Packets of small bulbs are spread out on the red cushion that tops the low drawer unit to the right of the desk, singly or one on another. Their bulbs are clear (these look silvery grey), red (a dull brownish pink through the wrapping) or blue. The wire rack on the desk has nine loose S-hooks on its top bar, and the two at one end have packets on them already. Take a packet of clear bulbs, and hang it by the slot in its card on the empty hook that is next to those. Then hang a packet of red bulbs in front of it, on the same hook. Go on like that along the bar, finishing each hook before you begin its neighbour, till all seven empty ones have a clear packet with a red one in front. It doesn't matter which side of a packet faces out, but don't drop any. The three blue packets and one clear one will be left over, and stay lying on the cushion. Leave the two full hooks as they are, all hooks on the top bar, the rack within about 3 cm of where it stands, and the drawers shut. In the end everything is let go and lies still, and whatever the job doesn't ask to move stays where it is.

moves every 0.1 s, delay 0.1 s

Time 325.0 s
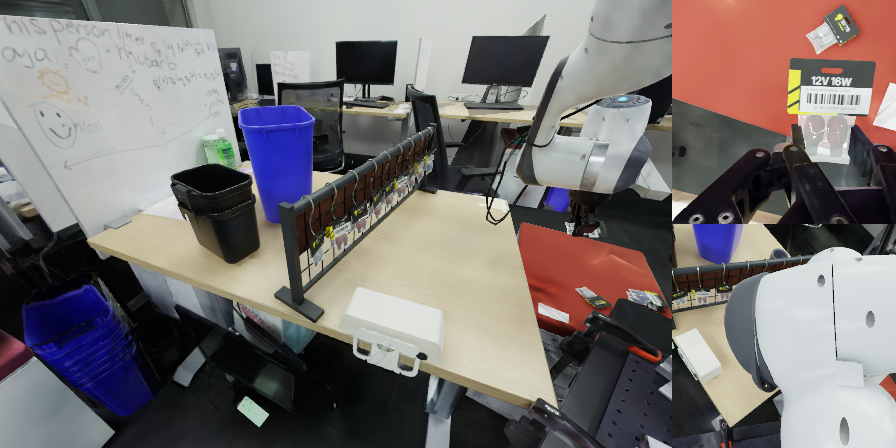C533 R656600398534592520467532411037e585466318

R472496509510514508490e495497488
R469496509510515509490e495497487
R466495508510516510490e496497486
R464494507510517511490e496496485
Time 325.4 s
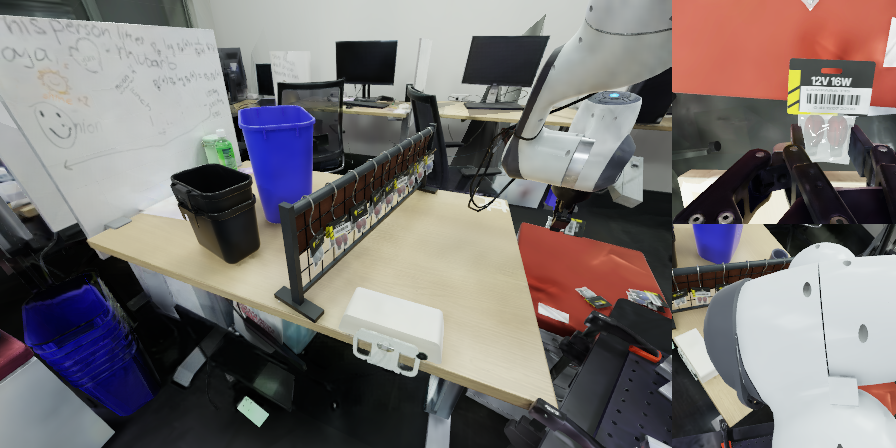C533 R644598401529592527445539426037e583465314

R462494507510518512490e497496484
R460494506510519514490e497496484
R459494504509520515490e497496483
R456493502509520516490e497496482
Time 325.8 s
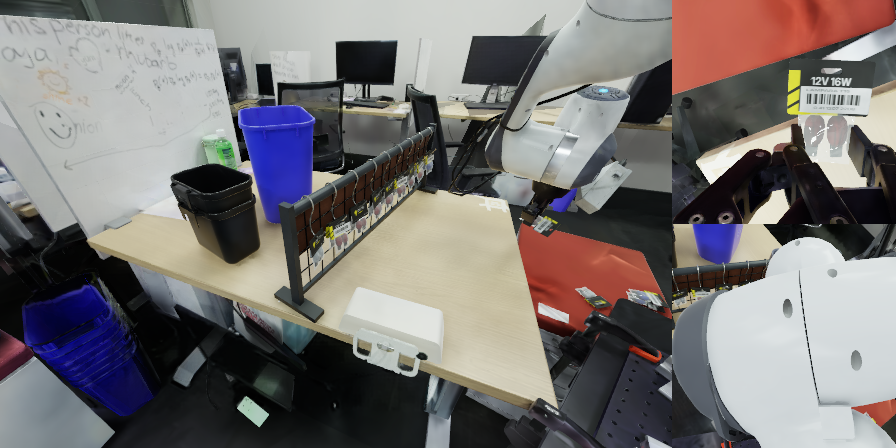C533 R628596404520592534421536451037e582464307

R454493501508521516490e498496482
R453493499508522517490e498496482
R452493497507522518490e499496482
R451493494506522520490e500495481
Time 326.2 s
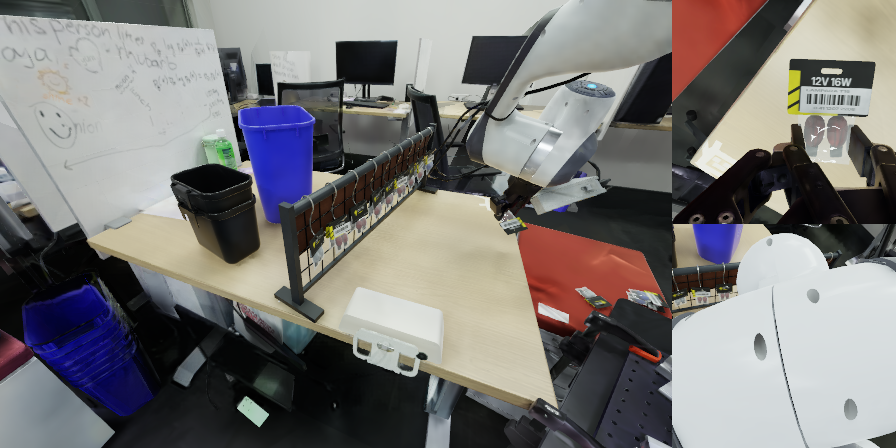C533 R609593404510591540403518483037e581462300

R451492493504522521490e501495481
R451492491503522521490e501496481
R450492488502523521490e502496481
R449493485501523522490e502496481
